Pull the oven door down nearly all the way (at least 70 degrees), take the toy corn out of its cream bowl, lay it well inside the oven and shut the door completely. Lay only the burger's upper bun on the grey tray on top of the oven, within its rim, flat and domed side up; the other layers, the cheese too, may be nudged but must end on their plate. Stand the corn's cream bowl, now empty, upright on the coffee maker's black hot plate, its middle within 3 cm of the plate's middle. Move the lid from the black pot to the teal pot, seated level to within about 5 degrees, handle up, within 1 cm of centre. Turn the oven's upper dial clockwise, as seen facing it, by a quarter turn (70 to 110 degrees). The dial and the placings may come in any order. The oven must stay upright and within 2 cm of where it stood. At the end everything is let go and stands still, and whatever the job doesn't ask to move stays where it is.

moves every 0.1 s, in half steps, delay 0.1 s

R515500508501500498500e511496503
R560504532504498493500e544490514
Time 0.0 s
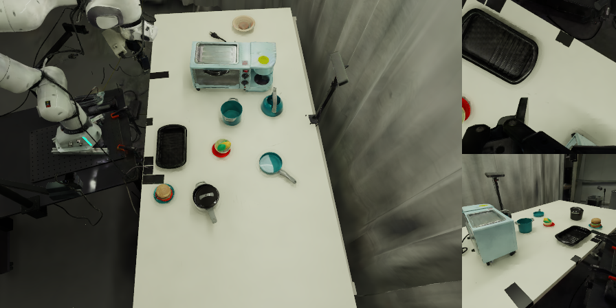C564 R407748471491599494445500583088e302671437

R620512569510496485500e590482530
R685524610514496477500e644480549
R733540646519494473500e691486568
R684536621516496485500e663492558
R694552632518498484500e680508565
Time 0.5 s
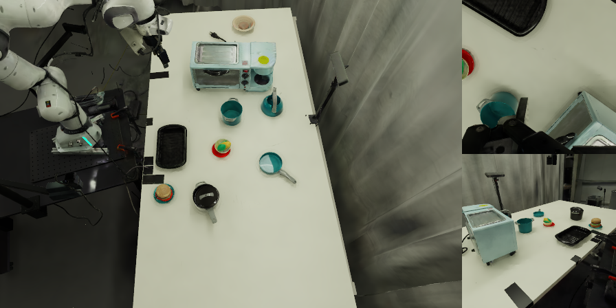C564 R434752486507600501442503581088e317670442

R704560640522500481500e683526569
R710564651524500476500e682542571
R687566638522500481500e666550568
R641554608517502487500e630546553
R589530569513502494500e583534534
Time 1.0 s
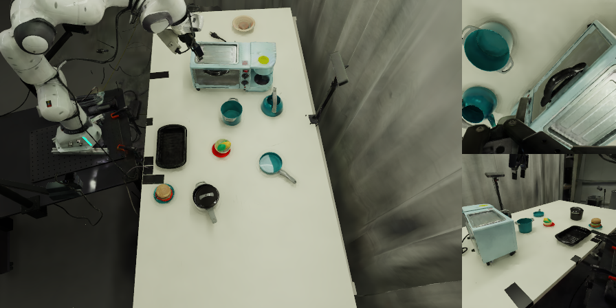C564 R466765508520597512441502581088e343673452

R549504540508502498500
R525486522506502498500
R513480515506502498500
R506482513
R503488512
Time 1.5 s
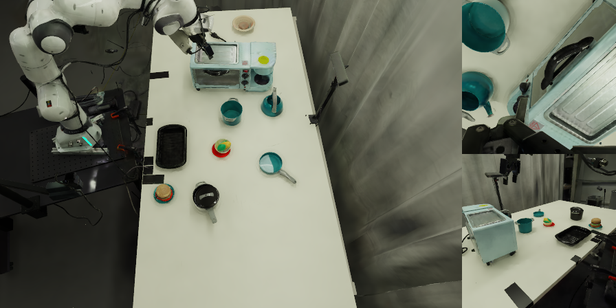C564 R472767512521597514441502581088e351677455

R501492510
R500496506
R499498504
hold
hold
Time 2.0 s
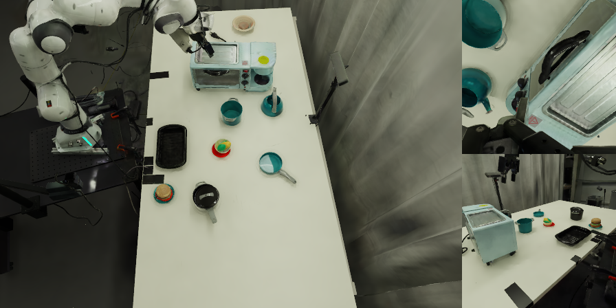C564 R472765513522596515442500581088e352677455

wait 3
R499504498e502502501
R503510497501496502500e509504502
R509518495501492504500e515508502
R515528494501484504500e526512503
R524538489502476506500e537518504
R531548485504470505500e547522503
R538556480506466505500e554528501
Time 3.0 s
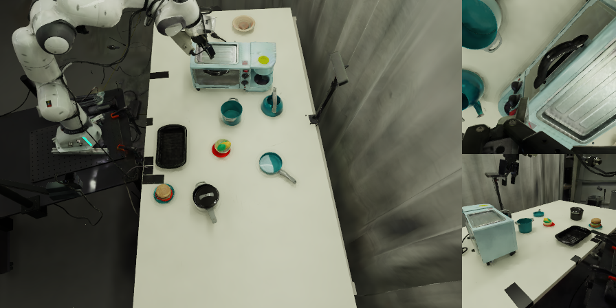C564 R473770513517597518436497576088e355679456

R542564479507462504500e560532499
R544570481509458503500e565538495
R545572483513454502500e571542492
R547576482517452501500e572548489
R548576479520452498500e573552487
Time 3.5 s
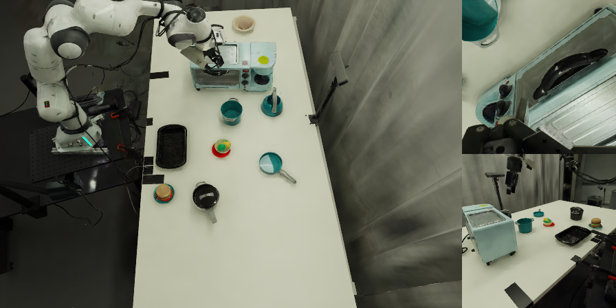C564 R479783509508596527419491558088e365685455

R552578478522452496500e574554482
R551576476523454493500e572558476
R551574476524454491500e569560473
R549572477526456488500e566560470
R549568475527460486500e562560469
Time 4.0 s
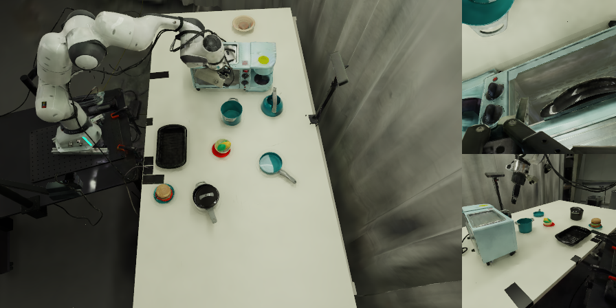C564 R486798505501591541407486533088e377694453

R547564476528462483500e557560466
R545560474528466481500e552558466
R543554475525470480500e546554465
R541546475523474479500e540550467
R536538479520478482500e533544469
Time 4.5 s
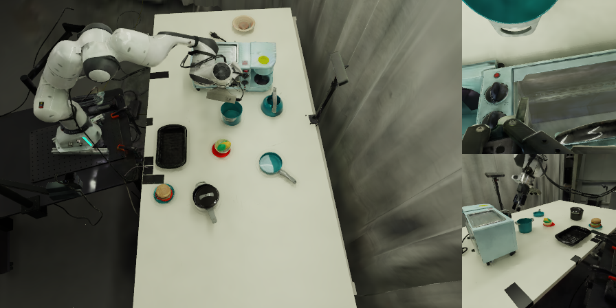C564 R492810500500584554401492512088e385703448

R530530483518482482500e527538473
R525522486514486485500e520530477
R519512488511490488500e514522483
R514504492508492491500e509514487
R511498495505494494500
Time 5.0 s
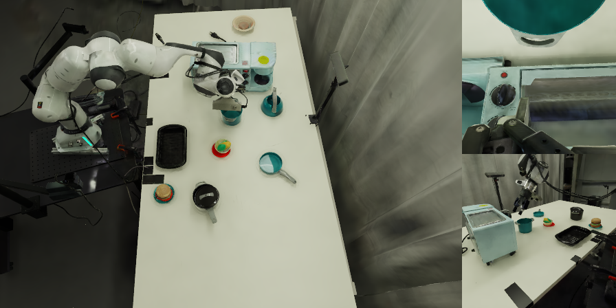C564 R495815498500580561400497504088e389708445

R508496493503496495500
R508498493
R506500492
R504502493
R504502493
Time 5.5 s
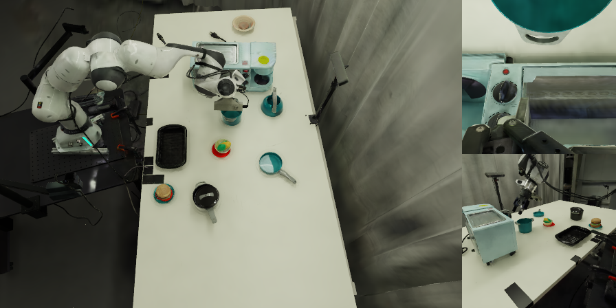C564 R496815498501579561400499502088e390709445

R503502495
hold
hold
hold
hold
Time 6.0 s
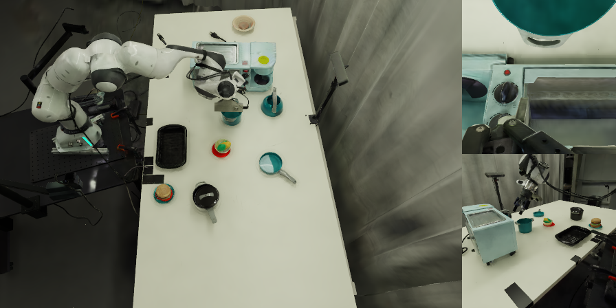C564 R496815498501579562400499502088e390710444

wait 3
R503524518
R504546534
R505568553
R508582562
R509578560
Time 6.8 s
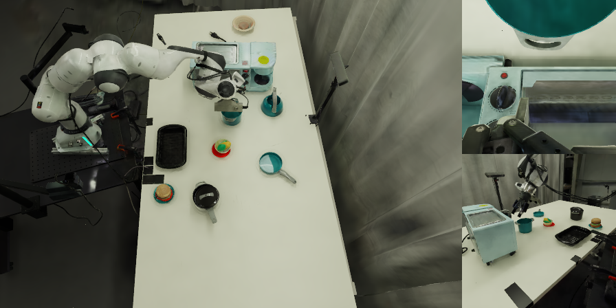C564 R495822503500579562400499502088e392713446

R514576561
R515574558
R516566554
R515564552
R514558548
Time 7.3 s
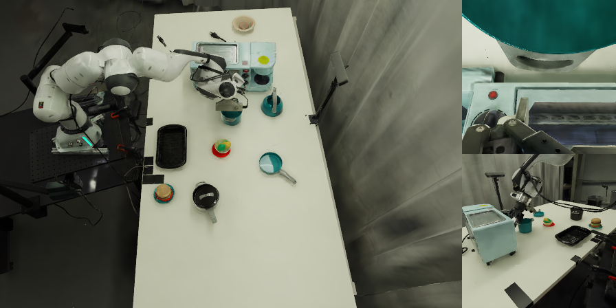C564 R496835513500579562400499501088e396723451

R514548542
R513538538
R512530534
R512522528
R510514526
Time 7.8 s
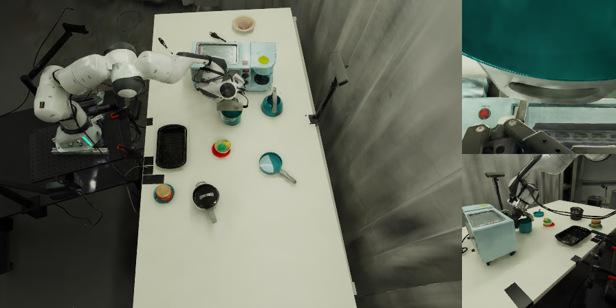C564 R496843519500578562400500500088e398730454

R510508526
R507504525
R505502524
R502502522
R502502520
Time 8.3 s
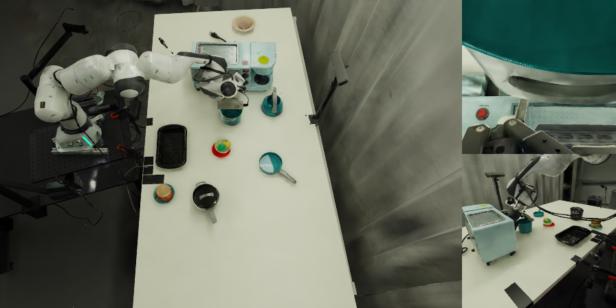C564 R497843522500578562400500500088e398732455

R502502520
R501504518
R501504516
R500502515
R500502515
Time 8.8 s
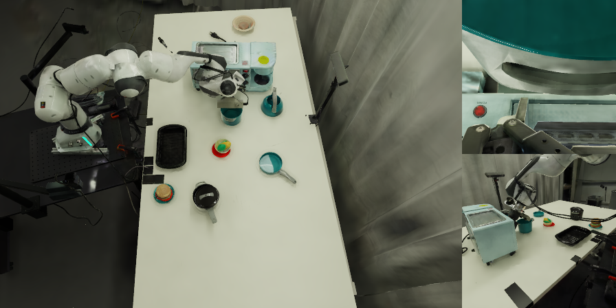C564 R497844523501578562400500501088e398732456

R500502515
R500502515
R500502515
R500502515
R500502513
R498502513
R498500513
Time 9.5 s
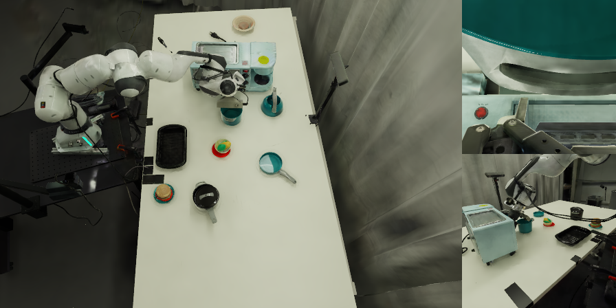C564 R497844523501579562400500503088e398733456

R498500513
R498500513
R498500513
R497500518
R494500521
R493500525
R492500529
R492498529
R492498529
R492498529
R492498529
R492498529
R492498529
R492498529
R492498529
R492498529
R492498529
R492498529
R492498529
R492498529
R490494507
R490488486
R463486475502498501487
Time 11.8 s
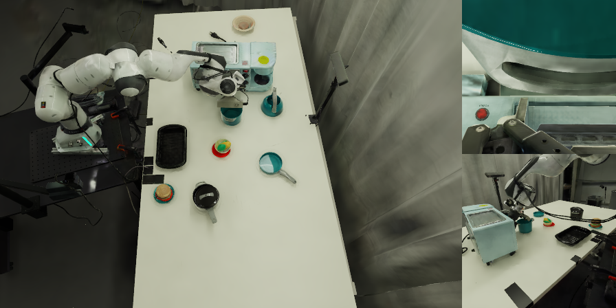C564 R497844523502579561400500503088e397732457

R437482464504498501487
R408480465506498500468
R386478469506498500479
R380476467504498501480
R370474470504496501469
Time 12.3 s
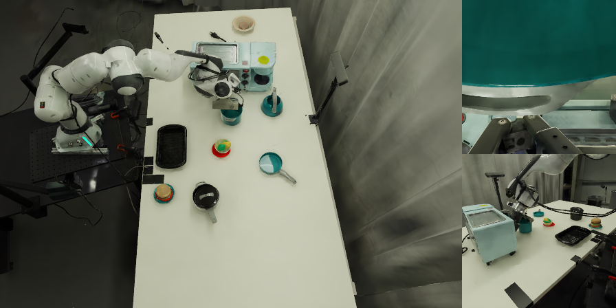C564 R489845522502577563400500504055e396725454

R366472469504496501478
R369474468502496499479
R368474468502496499468
R366474469502496499479
R373474467502496499480
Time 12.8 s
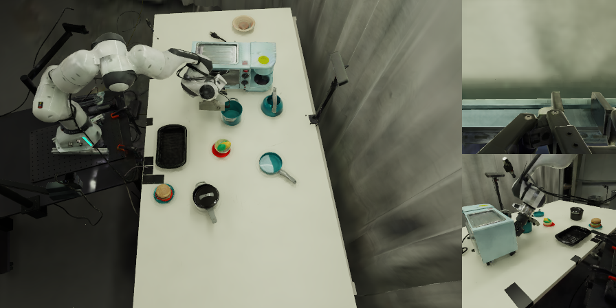C564 R471844522502575566400499504024e392714450

R378476467502496499477
R388476468501496498487
R407478469501496498488
R427482478
R444486487
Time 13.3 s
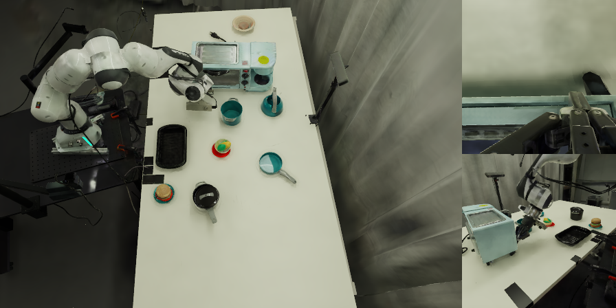C564 R456843523501574568400498504001e389708447

R459488487497496497500
R467486493
R468482499
R468480503
R467478510
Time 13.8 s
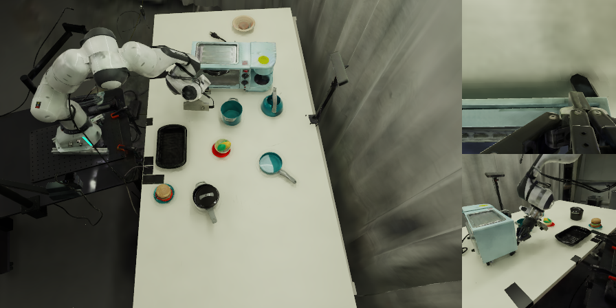C564 R455844523502575567400499504001e388707447

R467476514
R466476520501494498499
R466474525502494499499
R465472529502494499499
R465472529504494499499
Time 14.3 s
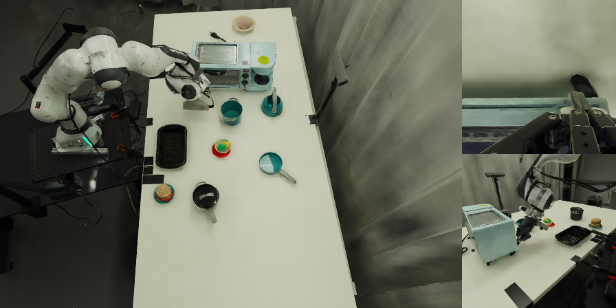C564 R455844523503575566400500505001e388707447

R465472529504494499499
R465472529504494501499
R465472529504492501499
R465472529504492501499
R465472529504492501499
R465472529504492501499
R465472529504492501499
R465472529504492501499
R465472529504492501499
R465472529504492501499
R465472529504492501499
R465472529504492501499
R500500500500500500499
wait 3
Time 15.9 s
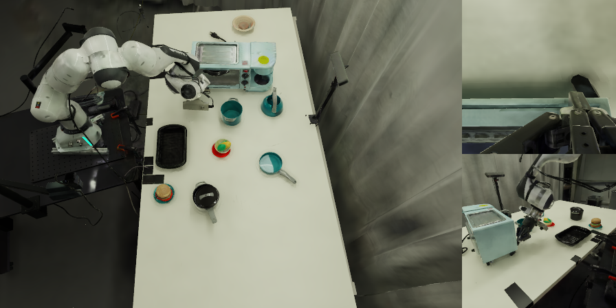C564 R455844523504576565400500505001e388707447

hold
hold
R496478478500500500514
R495460456
R499438434503506510506
R501420412506514519500
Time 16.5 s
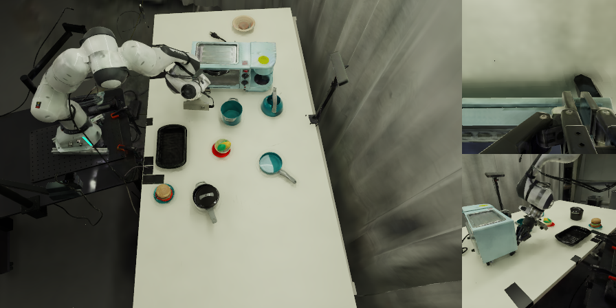C564 R456842522504575566400500506015e387705446

R502416408509520531500
R499422411509524537500
R493436421508524541507
R491448434509524543507
R495454441509524545508
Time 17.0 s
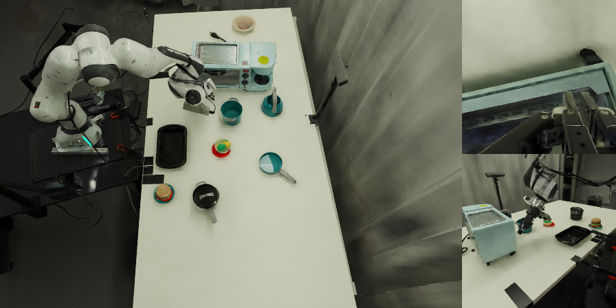C564 R461829512501570572405478522017e383700443

R500456444509524545500
R504456444509526545505
R506456442509526543500
R506456444509526543505
R507456446509526545500
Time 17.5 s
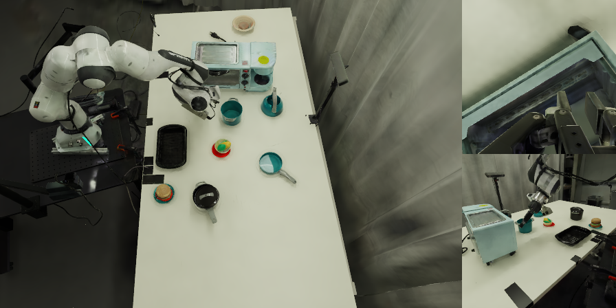C564 R465822507497563577420452536023e383699440

R508456450509526545506
R509456453509526545500
R510458457511526545507
R512460463511526545500
R515460466511528545505
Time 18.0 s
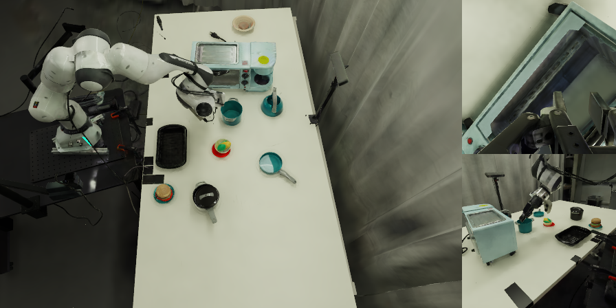C564 R470814503496557582443431544032e383699437

R519460472513528544500
R522462477513530544505
R523462481516530545500
R525464486516530545507
R526464488516530545500
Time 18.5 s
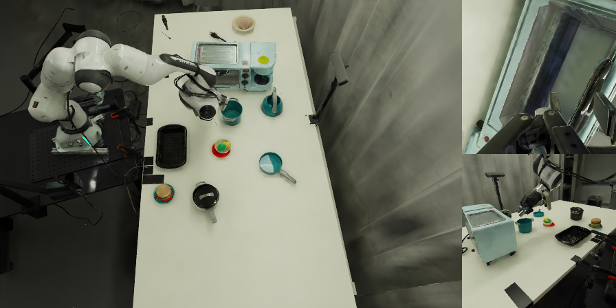C564 R475806503498550587471417547038e383700436

R528466490516532545506
R528466490516532545500
R519476486512522534500
R508488483508512521500
R498496480505506511500
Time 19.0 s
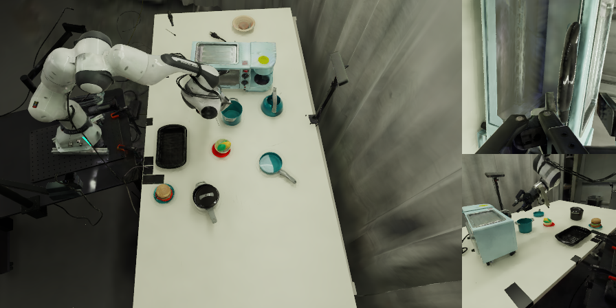C564 R481800505502543590497410544044e383700436

R496502478502502508500
R494502479502502508500
R494502479502502506500
R494502479
R492502481
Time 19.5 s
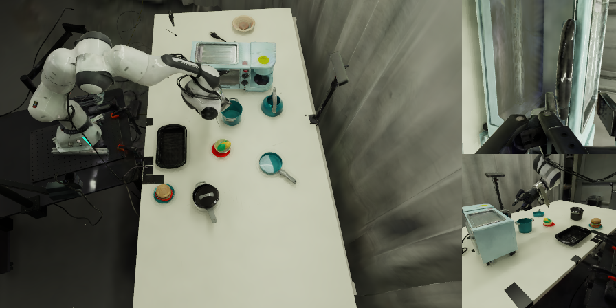C564 R481800504503543590501410543044e384701435

R492502488
R493502496
R490502503
R491502505
R492502502
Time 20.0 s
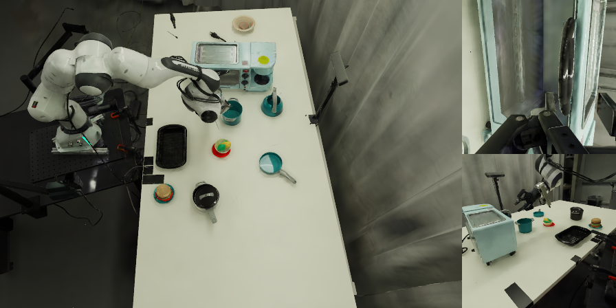C564 R481800503503541591502409541044e384701434

R495502497
R497502497
R499500496
hold
hold
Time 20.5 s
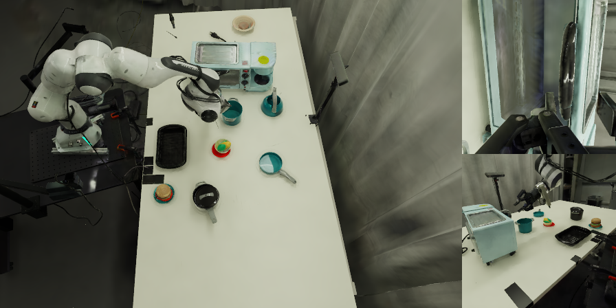C564 R480800503502542591501409542044e383701434

hold
hold
hold
hold
hold
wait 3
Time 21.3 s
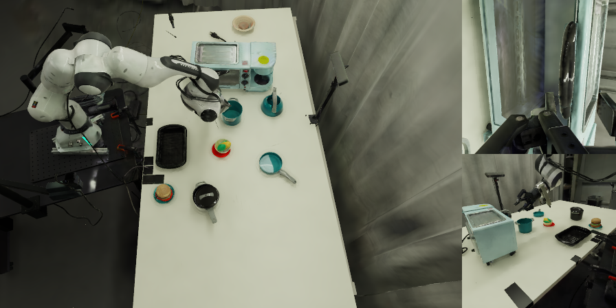C564 R480800503502543590501410543044e383700435

hold
R498512521
R495520541
R495520541
R497524547
R503524545
R507524544
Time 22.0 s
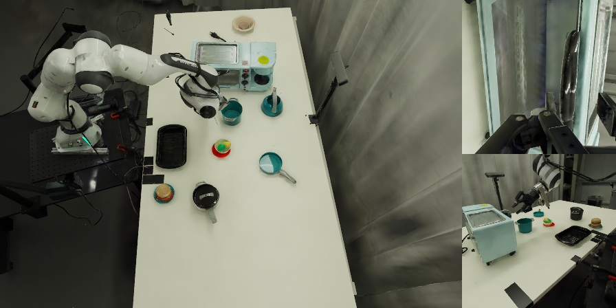C564 R477802508501544590501410544044e383700436

R510524541
R512520534506504500500
R515518529506504500500
R516516526506504498500
R518514526506504498500
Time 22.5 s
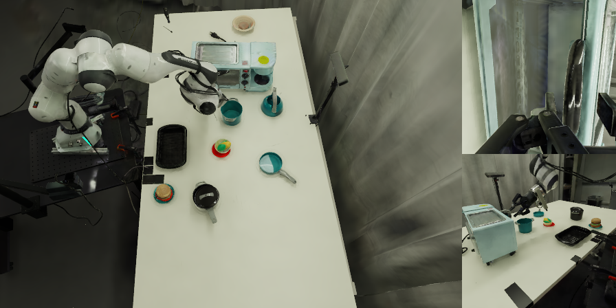C564 R476805513500545589501411545044e384701438

R519514530508504498500
R519514530508504498500
R521514527508504498500
R521512521505504496500
R524510516505504496500
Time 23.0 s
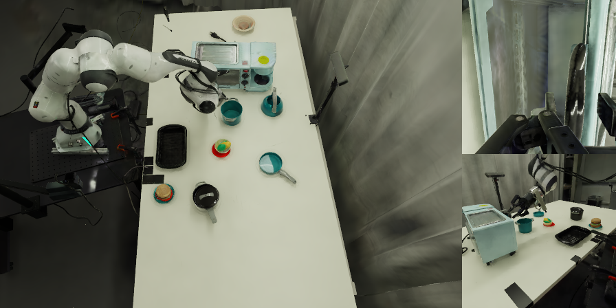C564 R476806516500545589502411545044e385702439

R523508514507504496500
R523506514507502496500
R523506514507502496500
R520506511505502496500
R515506508
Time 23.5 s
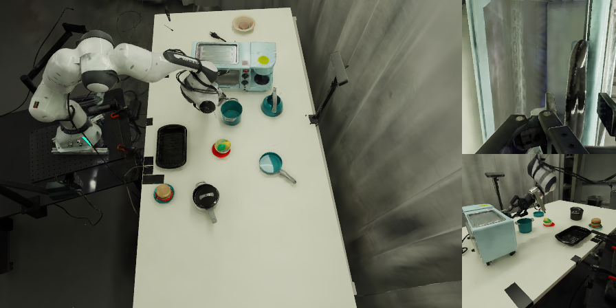C564 R477807517502543590502410543044e386703439

R509504503
R506502498
hold
R499496498
R496496499
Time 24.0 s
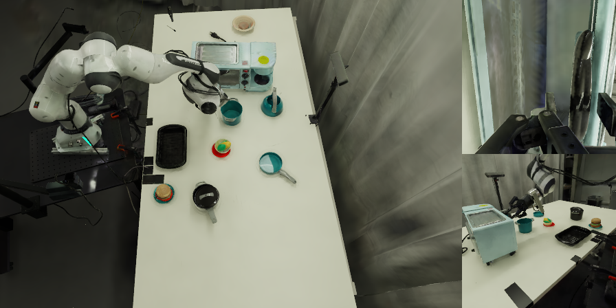C564 R479808518503542591501409542044e387705439

R496496499
R494498500
R496498499
R496496499
R495496497
R495496497
R496496499501500502460
R496496499501500502460
R494496500501500502460
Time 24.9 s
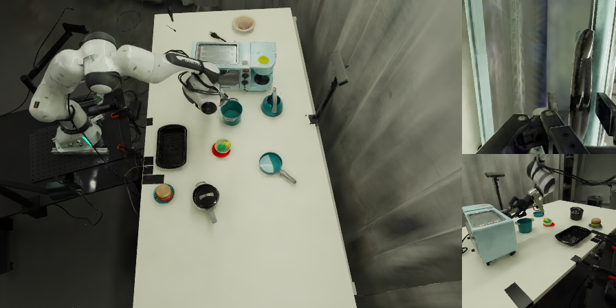C564 R479808518502542591501409542031e387705439

R496496499501500502469
R495500497500500500479
R495500497500500500480
R495500497500500500480
R495500497500500500480
R495500497
R495500497
R495500497
R495500497
R495502489502498501490
R496502478506498500490
R495508462511498501490
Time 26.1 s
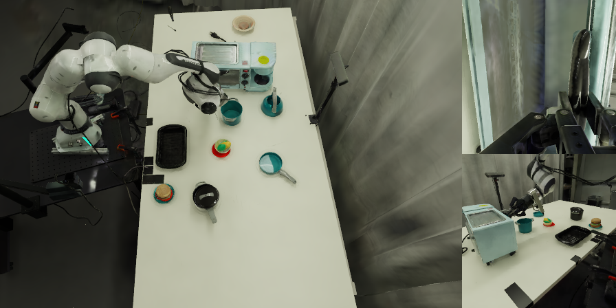C564 R479807518503542591502409542020e387705439

R494514445515498500490
R494524431518498499490
R494530423522496498490
R494538425522496496490
R495542428521494494490
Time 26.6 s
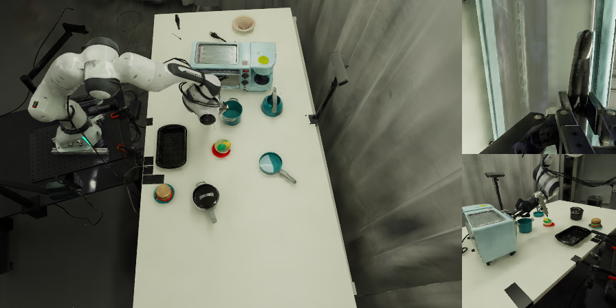C564 R478811508504534594504406534021e388708434

R497538442517494493490
R499534454515492494490
R500516471510492493519
R501500481506492492519
R501492489500492494539
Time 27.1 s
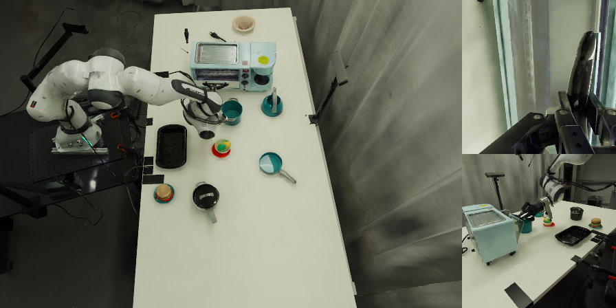C564 R478815501504526596504404526028e390713429

R503486497496494495532
R504500499489496497523
R503514495484500496513
R504540486477504499505
R505560482471506500500
